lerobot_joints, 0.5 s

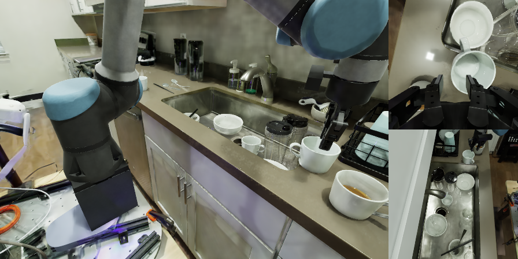R joints -237 -70 102 -124 -84 193, 450 -401 117, 10 4 -99, 94 33 11, 36. Camera -41 -499 362, 54 68 -50, 78 -63 0
{"j1.pos": -237.0, "j2.pos": -70.1, "j3.pos": 102.5, "j4.pos": -123.5, "j5.pos": -84.3, "j6.pos": 193.4, "grip.pos": 43}

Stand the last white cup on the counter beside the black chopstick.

{"j1.pos": -237.0, "j2.pos": -67.6, "j3.pos": 104.2, "j4.pos": -127.8, "j5.pos": -84.4, "j6.pos": 193.2, "grip.pos": 43}
